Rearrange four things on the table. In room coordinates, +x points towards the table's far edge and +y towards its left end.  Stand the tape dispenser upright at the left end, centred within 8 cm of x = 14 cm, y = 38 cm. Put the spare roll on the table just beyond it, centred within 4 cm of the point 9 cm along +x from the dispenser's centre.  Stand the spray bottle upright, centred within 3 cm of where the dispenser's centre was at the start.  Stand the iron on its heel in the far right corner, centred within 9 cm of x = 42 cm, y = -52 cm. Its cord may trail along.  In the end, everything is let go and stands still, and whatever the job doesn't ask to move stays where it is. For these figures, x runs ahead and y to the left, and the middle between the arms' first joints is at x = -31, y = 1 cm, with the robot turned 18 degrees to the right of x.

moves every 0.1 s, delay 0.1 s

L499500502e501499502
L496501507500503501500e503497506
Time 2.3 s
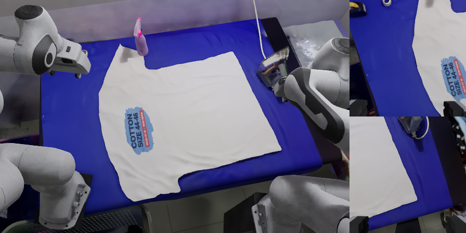C565 R611713365500600499600500491079e601627251 L410711388500600499599500488078e398626274

L492502515501506503500e507494514
L488504523501508504500e511491523
L485505528501511505500e513490529
L482507533501514505500e513490535
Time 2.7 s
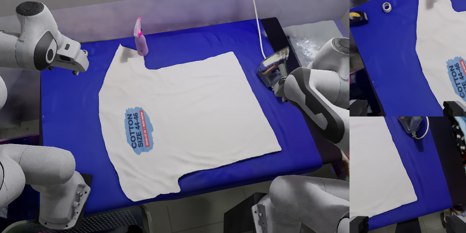C565 R611713365500600499600500491079e601627251 L406712395496600501598505478078e400623280

L479509538501516506500e512490541
L477513541500518506500e509492548
L475517544499520506500e506494552
L473521545499522505500e501497555
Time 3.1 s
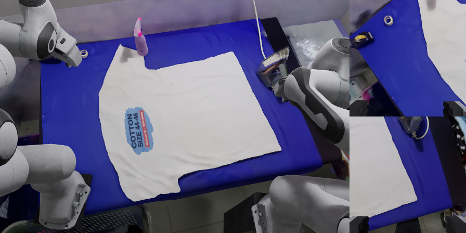C565 R611713365500600499600500491079e601627251 L397717410488599504588513454078e403620297

L472525546499524504500e495501557
L471529546499524503500e489505557
L471532545499524502500e484509557
L471534543500525501500e479513554
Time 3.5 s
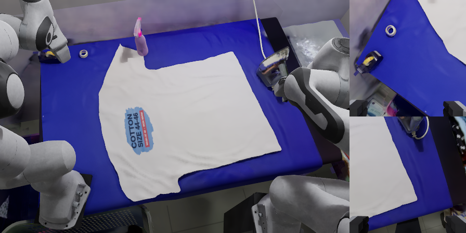C565 R611713365500600499600500491079e601627251 L385728428484599507566516426078e400621320

L471536539500525499500e474517549
L471536536501523498500e468520544
L473536534502522498500e465523540
L477535531503521498500e466525535
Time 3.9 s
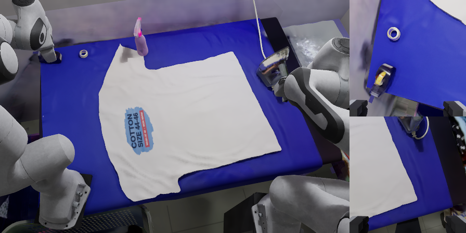C565 R611713365500600499600500491079e601627251 L373743443489599513535516408078e389628339

L478532527504519498500e466525528
L476528523505517498500e466524522
L480525519505514498500e469523517
L485521516504511498500e474521513
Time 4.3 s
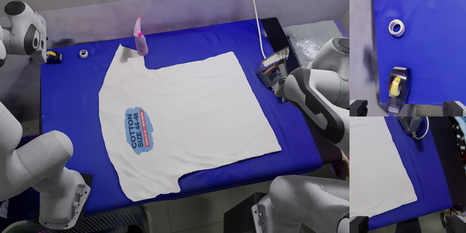C565 R611713365500600499600500491079e601627251 L363756453496598520510521403078e376638350

L487516513504509498500e479517509
L490511509503507499500e484513505
L494506505502504499500e490508503
L499502502e496503501
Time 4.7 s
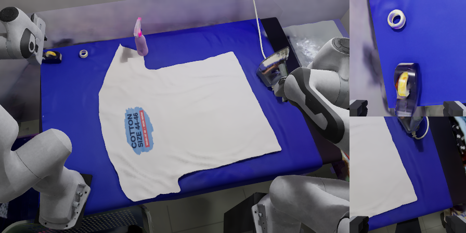C565 R611713365500600499600500491079e601627251 L358762457500597525499525403078e368644353

hold
hold
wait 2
L501509505499499500495
L502518509499499500495
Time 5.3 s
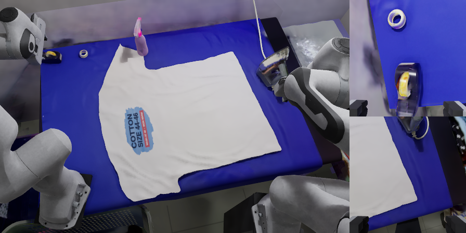C565 R611713365500600499600500491079e601627251 L358763457501597526498526403077e367646354

L503529513
L502530511499499501500
L500520506
L499514504
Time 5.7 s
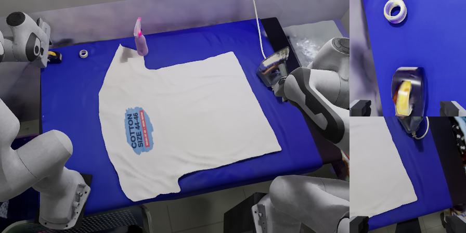C565 R611713365500600499600500491079e601627251 L359773461501597524499524403071e366652360

L499513502
L499518501
L500516502
L500506502
